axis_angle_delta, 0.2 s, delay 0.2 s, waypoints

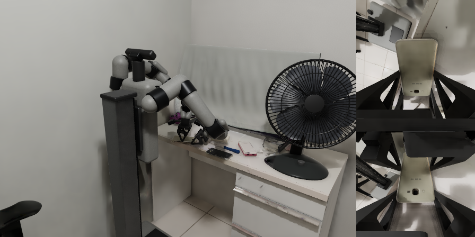R 381 -39 12, -34 73 -59, 91 42 -1, 78. L 353 22 26, -3 6 -100, 91 42 0, 77. Camera -835 -954 715, 71 61 -34, 65 -76 0

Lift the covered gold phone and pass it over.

right position: 0.0 0.1 0.1; rotation: 0.49 -0.35 0.80 0.4; gripper: 7.6
left position: -0.2 -0.1 -1.2; rotation: -0.52 -0.21 0.82 0.1; gripper: 6.8
